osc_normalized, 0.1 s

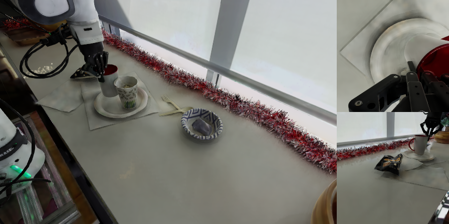R 344 49 136, 5 4 -100, 85 51 6, 6. Camera 132 -534 494, 52 53 -68, 73 -68 3

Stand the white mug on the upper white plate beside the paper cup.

[0.000, 0.000, -0.043, 0.000, 0.000, 0.000, 1.00]
